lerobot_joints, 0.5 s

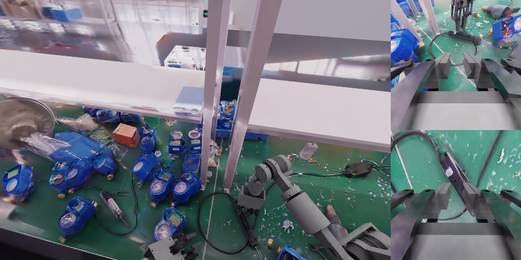R joints 114 -93 -95 -76 7 97 40, 443 -230 77, 1 0 -100, -26 -97 0, 24. L joints 100 99 -31 -91 38 41 -36, 306 -7 168, 46 -61 -65, -80 -60 0, 24. Torso joints 88. Base. Camera 106 -2 954, 71 -1 -71, 0 -100 1
{"right_j1.pos": 114.4, "right_j2.pos": -93.3, "right_j3.pos": -95.1, "right_j4.pos": -76.1, "right_j5.pos": 6.7, "right_j6.pos": 96.8, "right_j7.pos": 40.1, "right_grip.pos": 33, "left_j1.pos": 100.2, "left_j2.pos": 98.8, "left_j3.pos": -30.6, "left_j4.pos": -91.4, "left_j5.pos": 37.9, "left_j6.pos": 41.0, "left_j7.pos": -36.0, "left_grip.pos": 32, "t1.pos": 88.0, "forward.pos": 0.0, "left.pos": 0.0, "turn_left.pos": 0.0}

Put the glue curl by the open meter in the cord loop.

{"right_j1.pos": 109.1, "right_j2.pos": -83.3, "right_j3.pos": -87.2, "right_j4.pos": -77.0, "right_j5.pos": 13.2, "right_j6.pos": 94.1, "right_j7.pos": 35.4, "right_grip.pos": 29, "left_j1.pos": 100.2, "left_j2.pos": 98.8, "left_j3.pos": -30.6, "left_j4.pos": -91.4, "left_j5.pos": 37.9, "left_j6.pos": 41.0, "left_j7.pos": -36.0, "left_grip.pos": 31, "t1.pos": 88.0, "forward.pos": 0.0, "left.pos": 0.0, "turn_left.pos": 0.0}
